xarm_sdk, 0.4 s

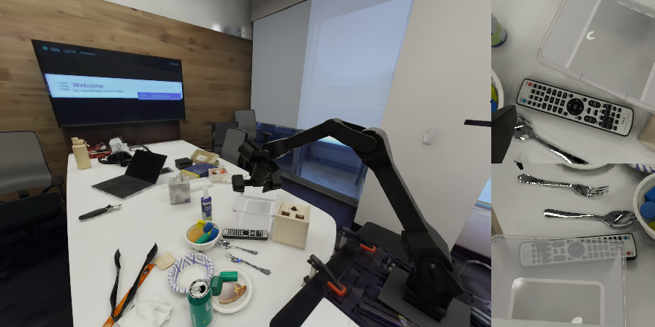R 531 34 248, 50 -21 -84, -44 -90 -4, 86. Camera 43 501 609, 71 -62 -34, -65 -76 3
arm.set_servo_cartesian([531.0, 34.2, 247.8, -177.5, -32.9, -27.7])
arm.set_gripper_position(849)

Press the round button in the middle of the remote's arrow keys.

arm.set_servo_cartesian([549.5, 50.1, 125.7, -180.9, -30.9, -34.9])
arm.set_gripper_position(850)
